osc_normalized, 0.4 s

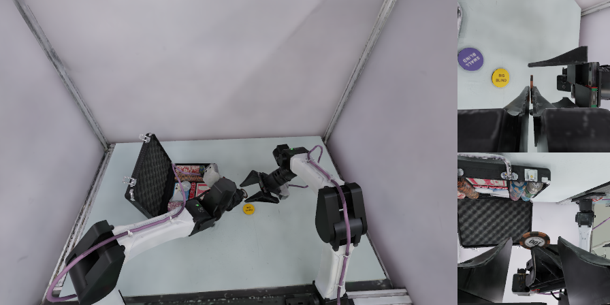R 350 -103 151, -11 70 -71, -99 -17 -1, 62. L 345 -76 165, 79 -37 -49, 11 -70 71, 3. Camera -79 -14 869, 66 -3 -75, -5 -100 0

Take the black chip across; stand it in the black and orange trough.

[0.009, -0.088, -0.003, -0.143, -0.170, 0.159, -0.48, 0.133, 0.126, 0.000, 0.179, 0.023, -0.057, 1.00]
